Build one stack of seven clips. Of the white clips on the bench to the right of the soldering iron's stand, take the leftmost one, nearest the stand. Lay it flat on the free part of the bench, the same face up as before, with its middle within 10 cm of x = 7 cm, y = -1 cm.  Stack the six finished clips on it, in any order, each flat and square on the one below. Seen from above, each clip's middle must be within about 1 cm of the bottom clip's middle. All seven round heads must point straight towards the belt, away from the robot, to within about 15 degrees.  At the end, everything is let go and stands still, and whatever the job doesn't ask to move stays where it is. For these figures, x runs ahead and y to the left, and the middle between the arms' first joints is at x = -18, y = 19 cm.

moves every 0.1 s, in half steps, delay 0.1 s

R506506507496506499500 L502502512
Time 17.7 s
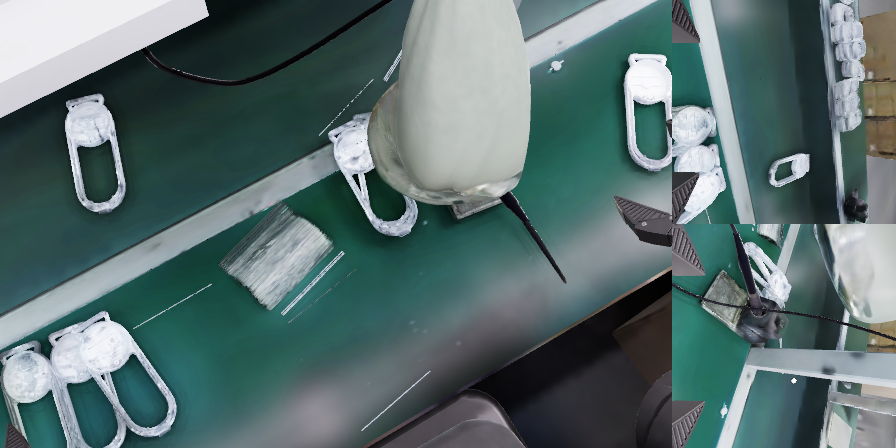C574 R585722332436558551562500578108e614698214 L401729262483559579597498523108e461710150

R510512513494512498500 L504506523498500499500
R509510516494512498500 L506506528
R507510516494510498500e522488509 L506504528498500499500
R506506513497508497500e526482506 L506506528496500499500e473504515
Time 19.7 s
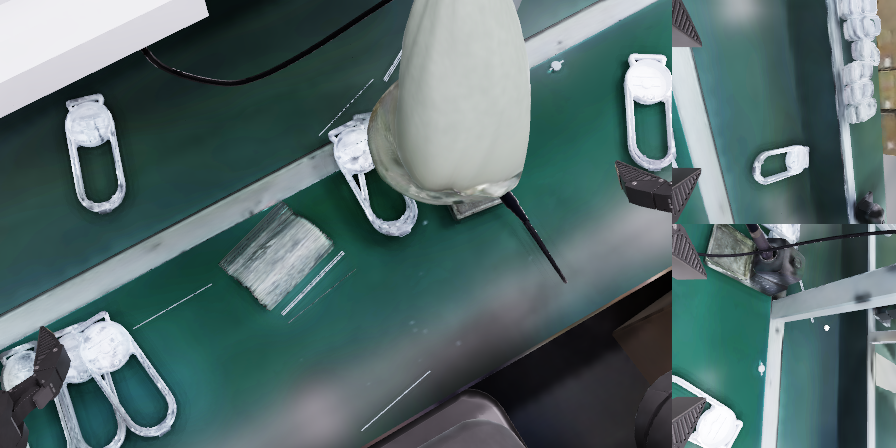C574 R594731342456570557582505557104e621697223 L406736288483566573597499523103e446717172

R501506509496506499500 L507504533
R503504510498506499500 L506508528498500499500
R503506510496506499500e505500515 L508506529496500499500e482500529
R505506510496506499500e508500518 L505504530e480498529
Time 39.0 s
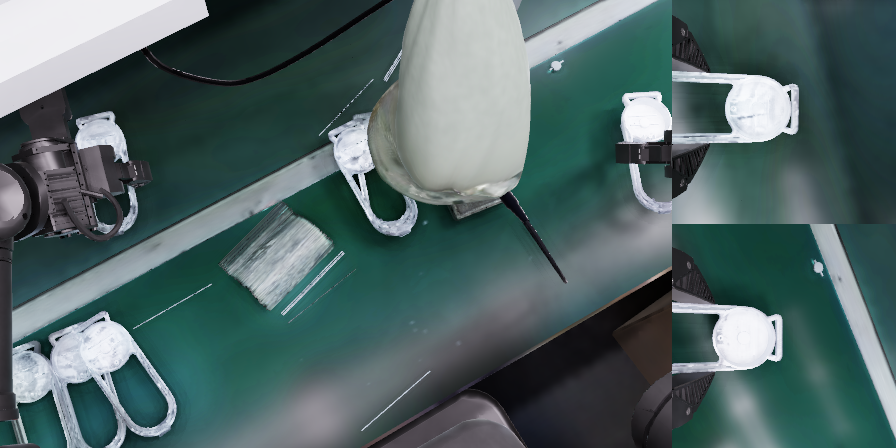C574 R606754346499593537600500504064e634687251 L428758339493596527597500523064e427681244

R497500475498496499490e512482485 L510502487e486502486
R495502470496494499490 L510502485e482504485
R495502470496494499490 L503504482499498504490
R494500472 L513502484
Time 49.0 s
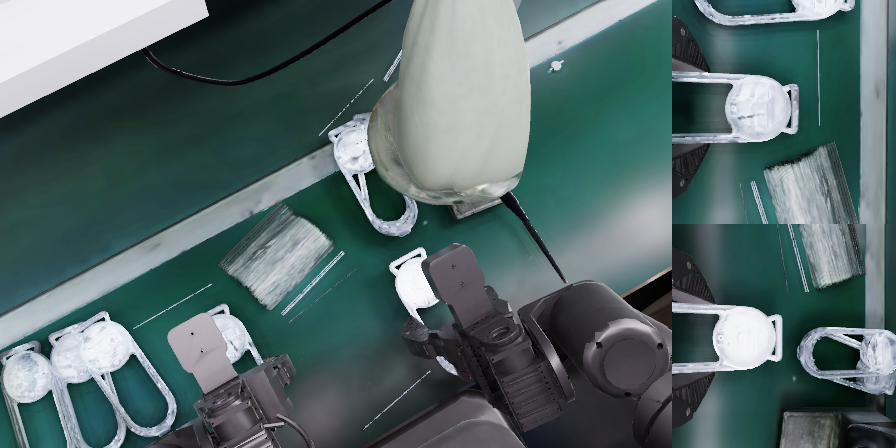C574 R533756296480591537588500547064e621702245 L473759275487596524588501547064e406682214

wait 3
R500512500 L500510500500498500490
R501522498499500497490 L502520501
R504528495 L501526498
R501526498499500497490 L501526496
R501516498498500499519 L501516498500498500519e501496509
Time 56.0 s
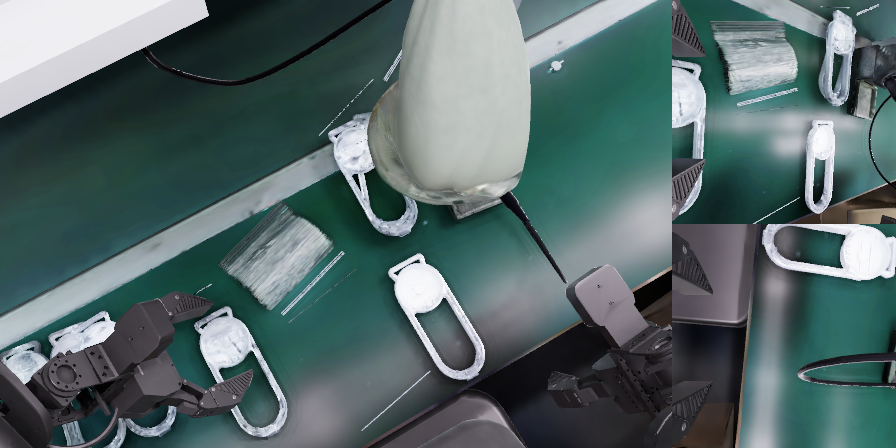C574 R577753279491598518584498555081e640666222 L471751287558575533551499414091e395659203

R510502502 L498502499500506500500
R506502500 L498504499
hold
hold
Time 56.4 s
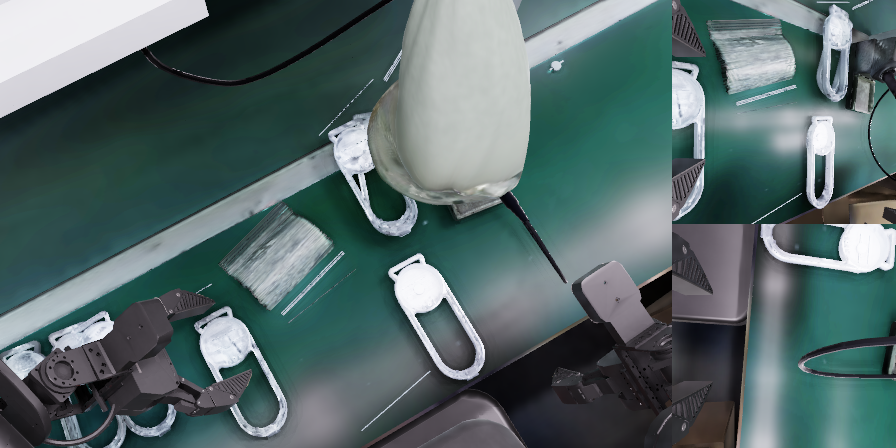C574 R578753280491598518585498553081e640665221 L471751287559574532548500412091e395660204

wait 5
L495514507
L490528515502502501500
L491536512
L494536504
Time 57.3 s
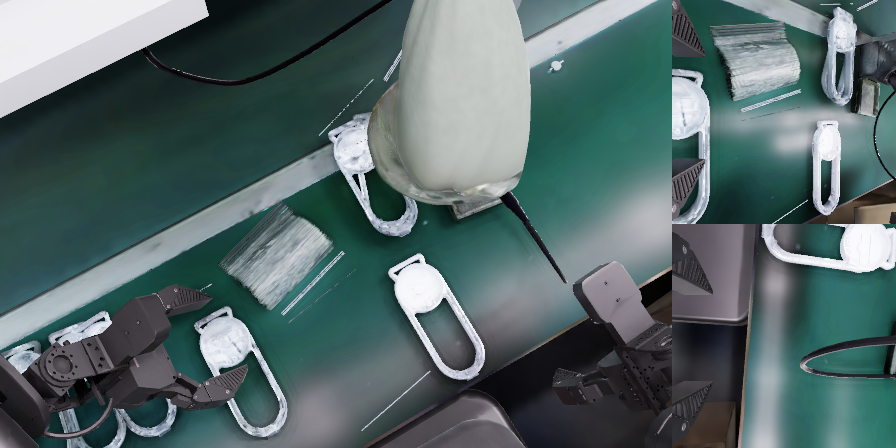C574 R578753279491598518585498553081e640665221 L470754289559574532547501412091e396661206

L500526500
L500520500
L502518501
L501518498
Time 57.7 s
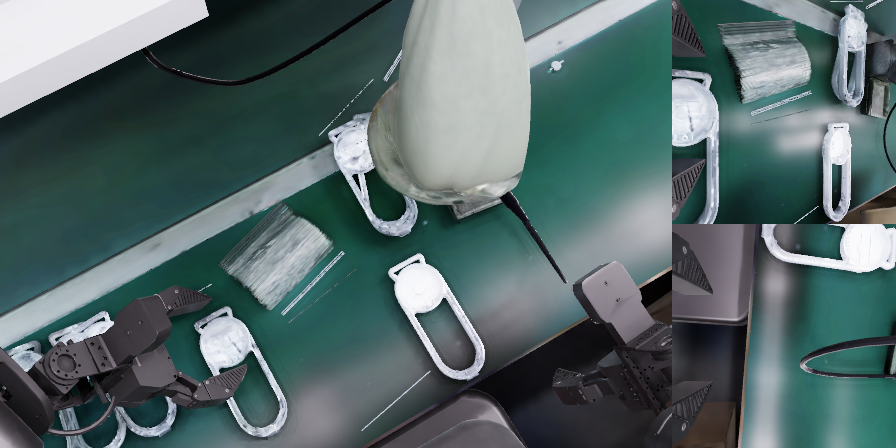C574 R578753279491598518585498553081e640665221 L469759290559574532547501412091e397663208

L503516499
L502510501
L502504501501500498467
L500502500501500498467
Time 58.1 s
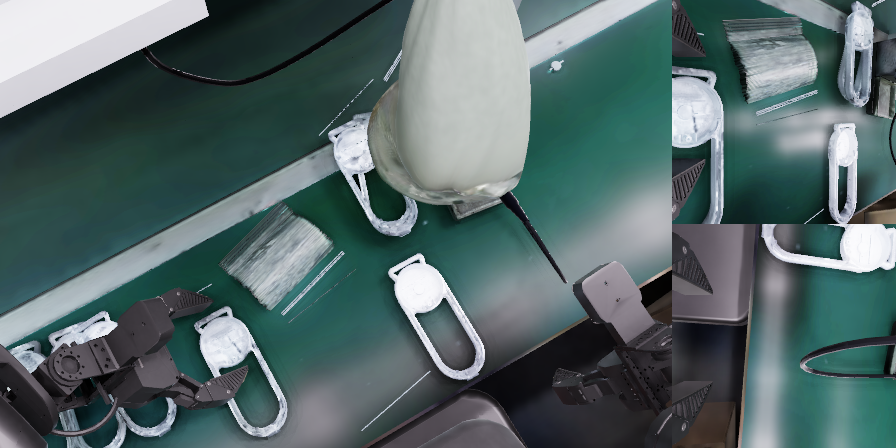C574 R578753279491598518585498553081e640665221 L469762290559574532547501412088e397665208

L501502498500500500473
L503500499500500500488
L503500499500500500487
L500500500500500500487
L500492500
L500484500
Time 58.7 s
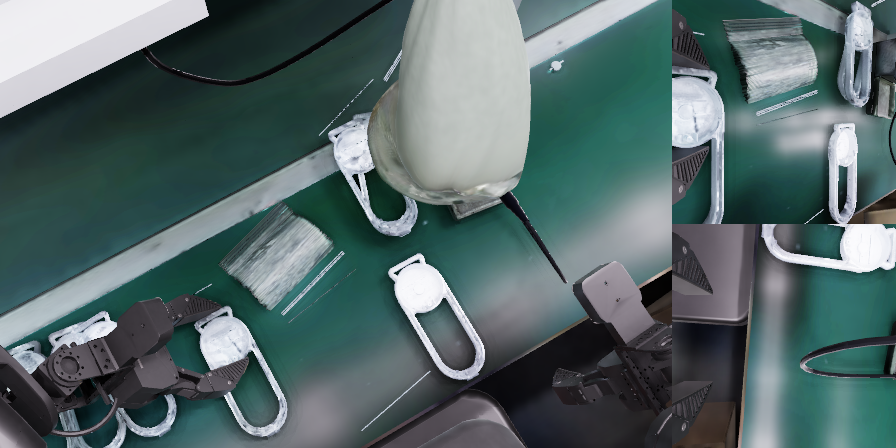C574 R578753279491598518585498553081e640665221 L469762289559574532547501412071e397665208

L499486502
L499494502
hold
hold
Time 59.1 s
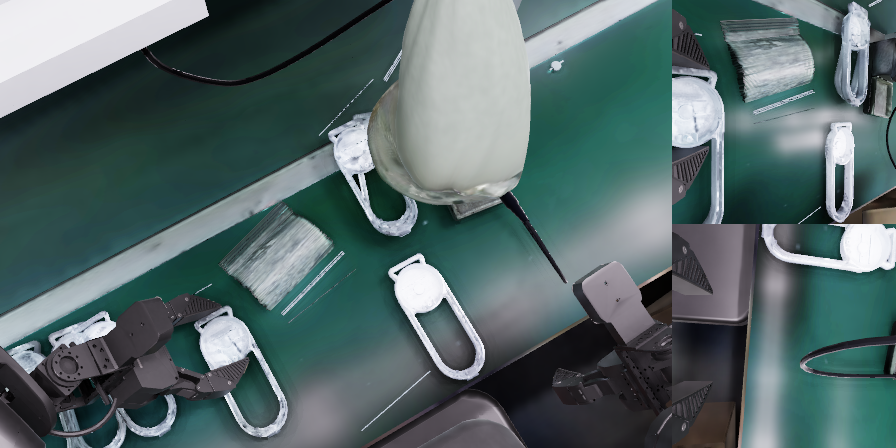C574 R578753279491598518585498553081e640665221 L469760289559574532547501412071e397663208

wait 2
L514480497
L530462490
L545454494
L552458499
L560472506
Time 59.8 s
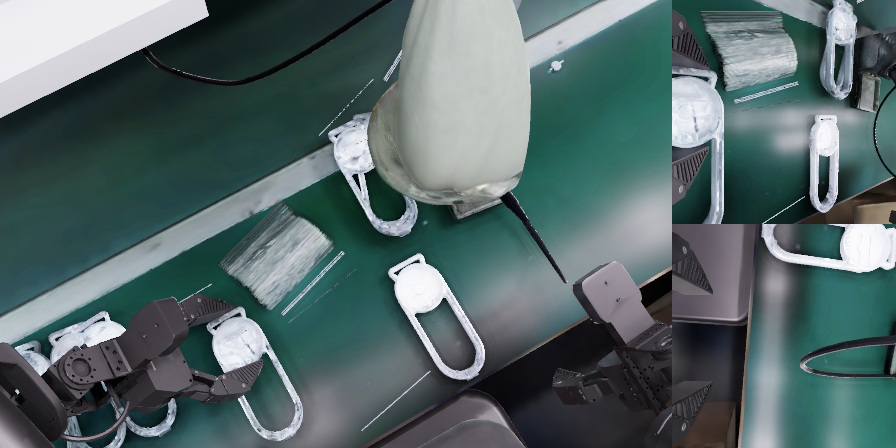C574 R578753279491598518585498553082e640665221 L475754288559574532547500412071e397662208

L565484515
L564494517
L564498517e518526537
L566500517e520532536
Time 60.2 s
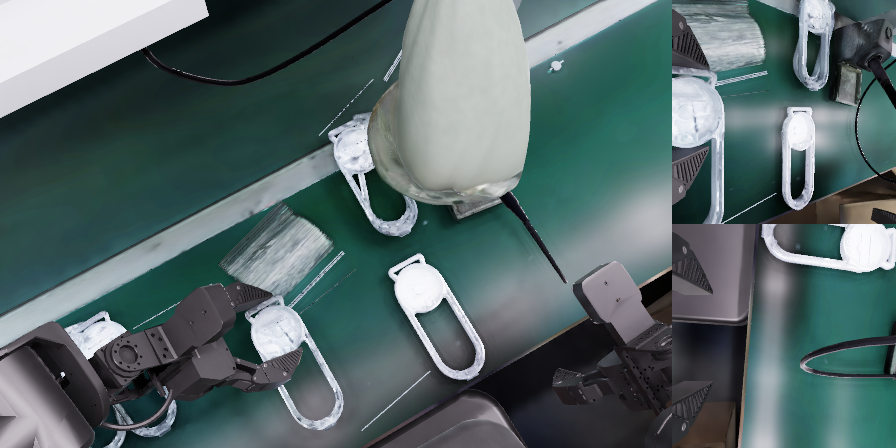C574 R578753279491598518585498553082e640665221 L488751291559574532547501412071e399662215

L568498518
L566498517
L564500519
L564500519
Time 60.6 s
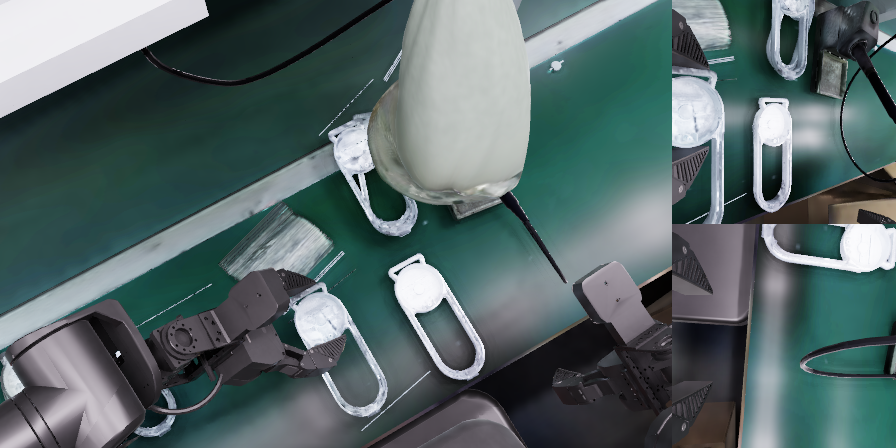C574 R578753279491598518585498553082e640665221 L501750295559574532547501412071e403667223

L562500518
L536502512
L532500511e519522516
L534502513e523524518
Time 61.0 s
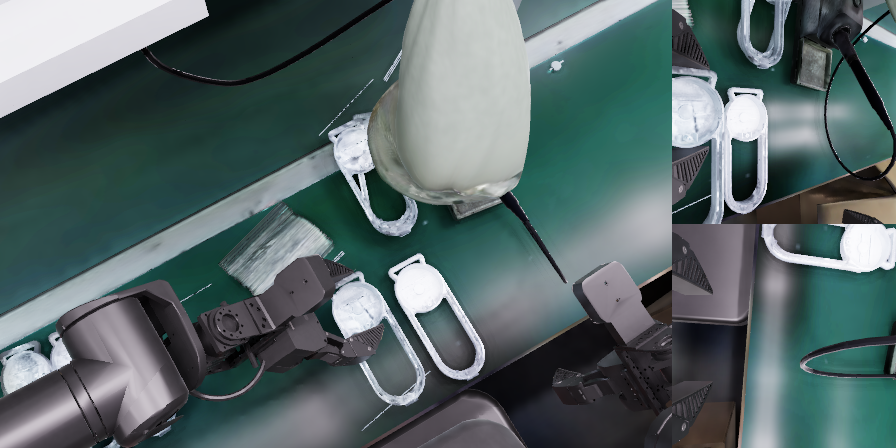C574 R578753279491598518585498553082e640665221 L511750298559574532547501412071e409669231

L542498512
L525502508
L519502505
L519502507
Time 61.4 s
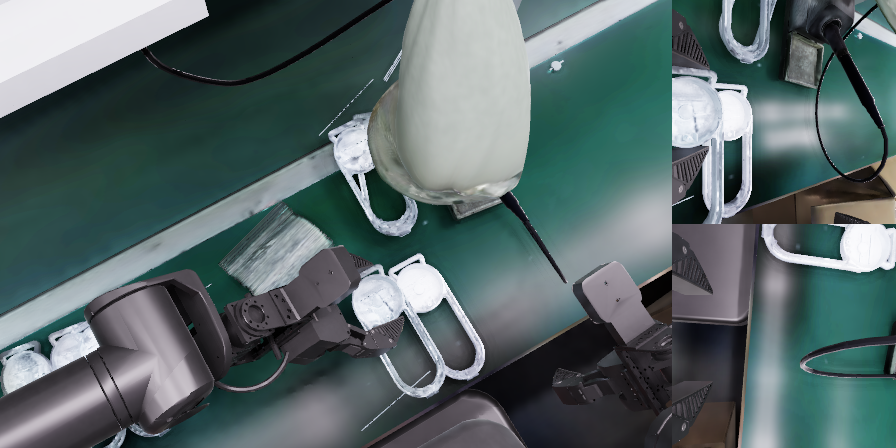C574 R578753279491598518585498553082e640665221 L517750300559574532547501412071e412672234

L519500507
L515502506
L514502503
L514502503
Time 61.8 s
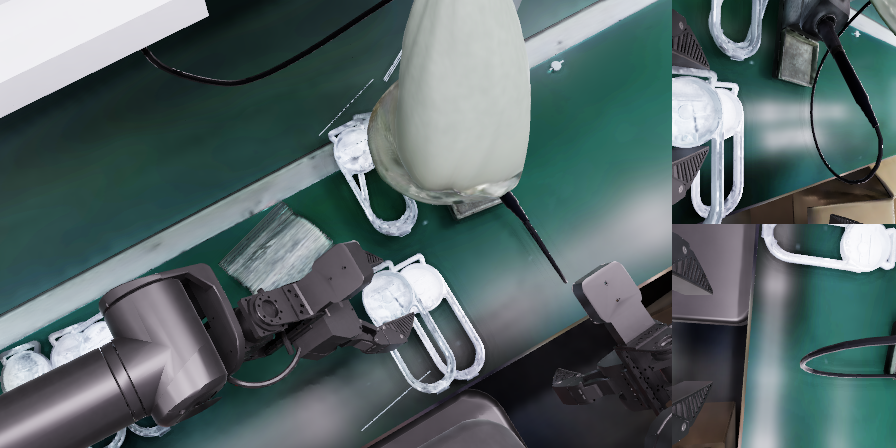C574 R578753279491598518585498553082e640665221 L520750301559574532547501412071e414673237

L513500505
L511502504
L506502502
hold
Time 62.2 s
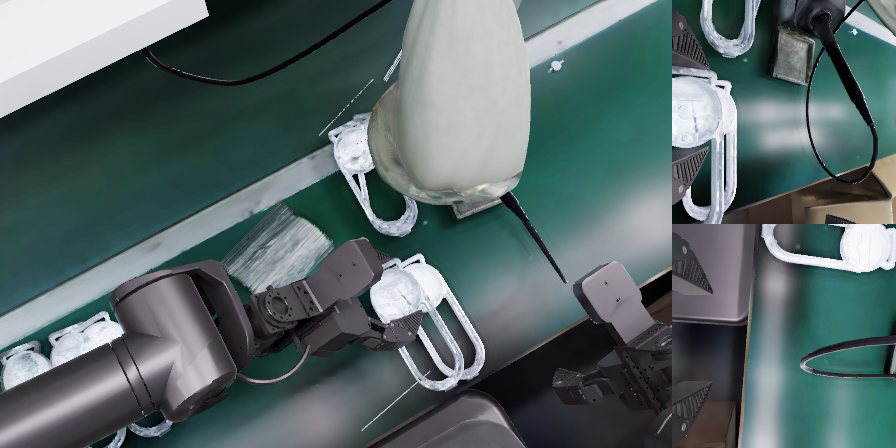C574 R578753279491598518585498553082e640665221 L523750301559574532547501412071e416674238

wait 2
L518510509
L534514518500498500490
L528510511
L520512510
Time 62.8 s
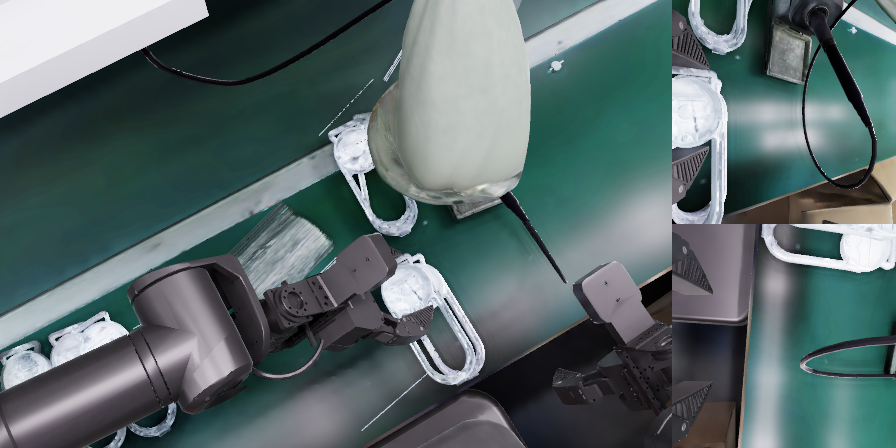C574 R578753279491598518585498553082e640665221 L527751303559574532547501412071e419676241

L519514512501498503490
L522512511
L513506505
L505510504
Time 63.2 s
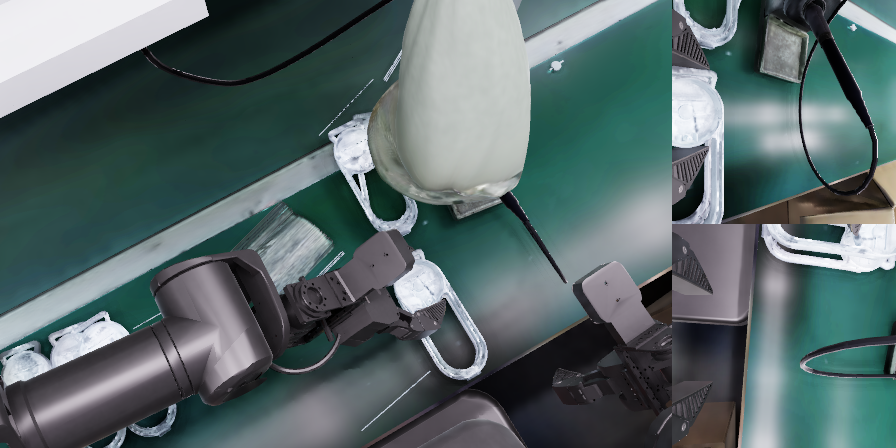C574 R578753279491598518585498553082e640665221 L530754305558575533548501412071e423677243

L505512504
L506512500
L505514498e505518493
L503516497e505518493
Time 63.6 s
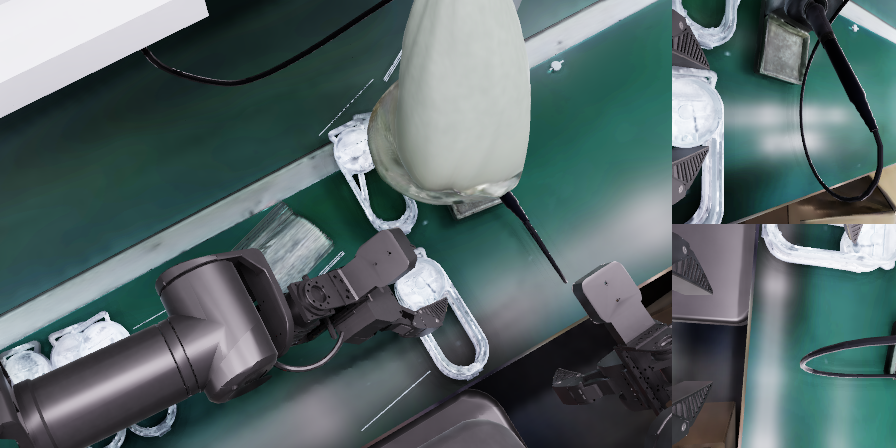C574 R578753279491598518585498553082e640665221 L531756306558575533548502412071e424679243

L501514498
L500508500
L501506498
L503504497
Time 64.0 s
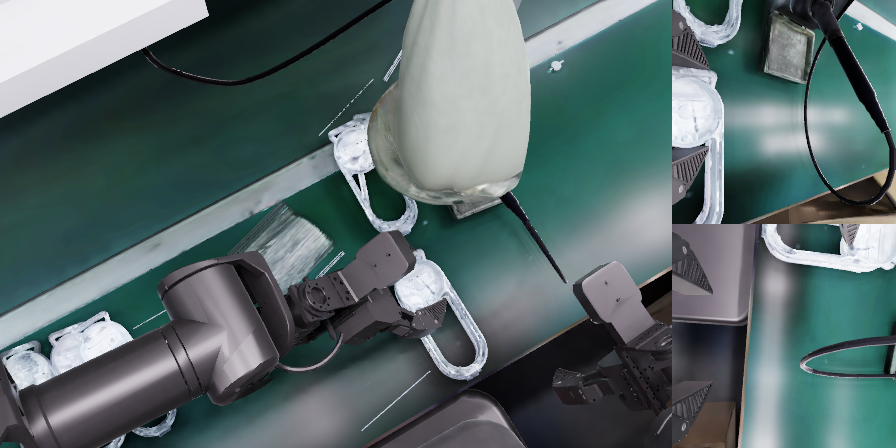C574 R578753279491598518585498553082e640665221 L531758306558575533548502412071e425681243

L503502497
L503502497
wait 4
L501502498500500500516
L501502498500500500516
L500500500500500500513
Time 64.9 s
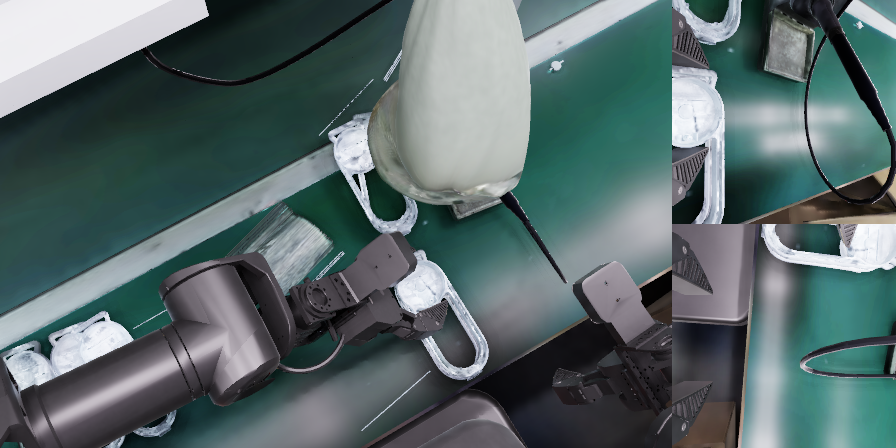C574 R578753279491598518585498553082e640665221 L531758306558575533548502412077e425681243

L499498502500500500505
L499498502
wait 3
L490476498
L483456493
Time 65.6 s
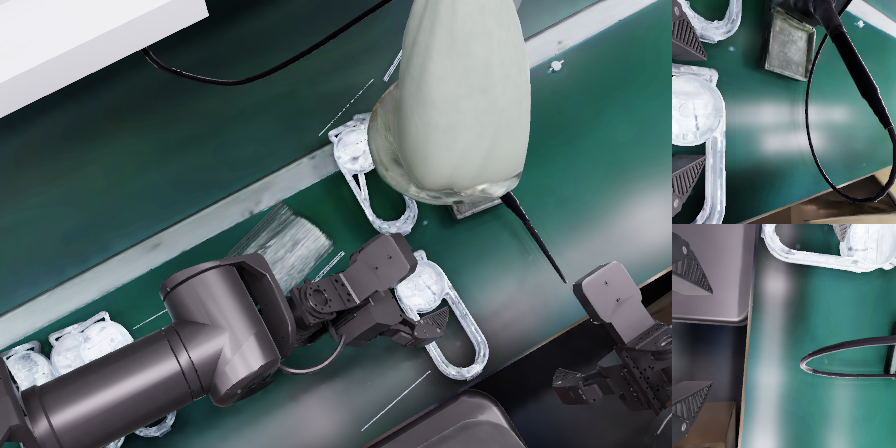C574 R578753279491598518585498553082e640665221 L531758305558575533548501412086e424680242

L471454512503502497500
L462466526505502493500
L452480539506500491500
L451488543506502490500
